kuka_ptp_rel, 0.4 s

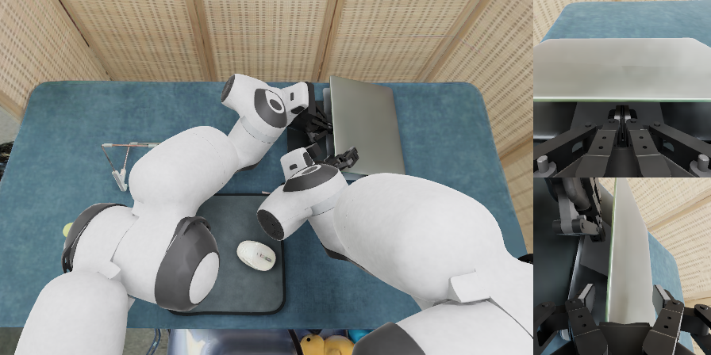R joints 18 28 -1 -126 -108 131 46, 614 -199 82, 69 -55 -48, 2 -64 77, 61. L joints -13 69 -15 -61 -58 134 67, 719 -183 37, 4 -83 -56, -100 -5 0, 1. Camera 249 -10 845, 36 0 -93, 4 -100 2

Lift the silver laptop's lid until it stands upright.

R: PTP_REL {A1 0.00, A2 -0.92, A3 -0.47, A4 -0.49, A5 -0.03, A6 0.43, A7 -0.36}
L: PTP_REL {A1 1.05, A2 -1.03, A3 -0.79, A4 -1.90, A5 -0.85, A6 -0.41, A7 1.80}
L: GRIP(0.4)
